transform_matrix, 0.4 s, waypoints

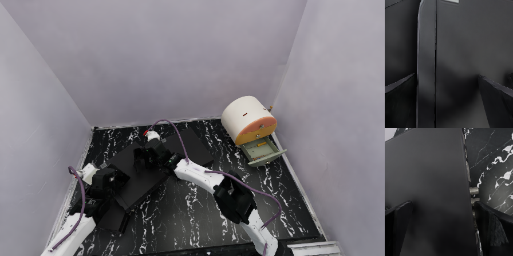R 404 182 139, 56 66 -50, 52 -75 -40, 85. L 309 297 137, 73 34 -59, 61 -71 35, 88. Camera -48 -33 873, 65 -2 -76, -7 -100 -3
right matrix: 0.641 0.520 0.565 0.404 0.034 -0.754 0.656 0.182 0.767 -0.401 -0.501 0.139; gripper: 0.085
left matrix: 0.300 0.614 0.730 0.309 0.624 -0.705 0.336 0.297 0.721 0.355 -0.595 0.137; gripper: 0.088

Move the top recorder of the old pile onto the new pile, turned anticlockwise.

right matrix: 0.608 0.562 0.560 0.411 0.020 -0.717 0.697 0.162 0.793 -0.412 -0.448 0.177; gripper: 0.084
left matrix: 0.265 0.551 0.791 0.346 0.617 -0.727 0.300 0.259 0.741 0.408 -0.533 0.172; gripper: 0.084
